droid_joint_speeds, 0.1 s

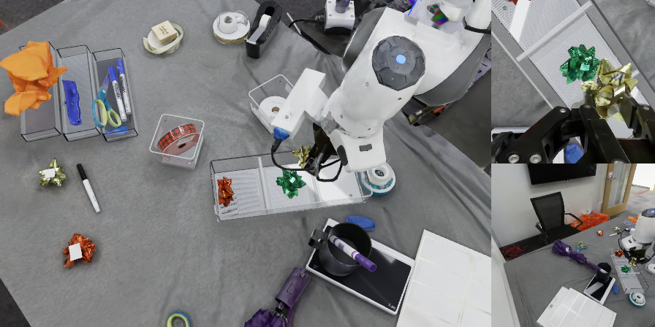R joints 19 15 -10 -136 -18 150 -83, 510 60 124, 6 -19 -98, -95 -31 0, 31. Camera 863 257 863, -30 -34 -89, -75 66 0

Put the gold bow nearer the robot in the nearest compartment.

[0.12, 0.01, 0.04, -0.09, -0.08, 0.01, 0.30, 1.00]
